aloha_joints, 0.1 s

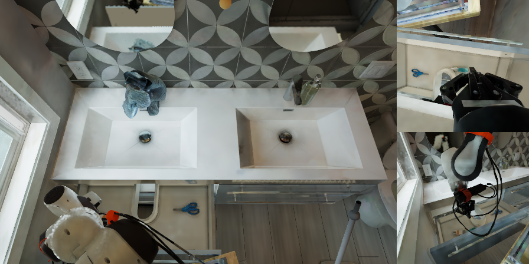R joints -3 8 37 -146 -2 139 43, 310 239 -45, -24 -9 -97, 10 99 -12, 0. Camera 86 -133 1098, 44 -11 -89, -25 -97 0
[-0.053, 0.147, 0.654, -2.547, -0.037, 2.432, 0.756, 0.00]

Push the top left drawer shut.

[-0.007, 0.099, 0.695, -2.555, -0.040, 2.372, 0.824, 0.00]
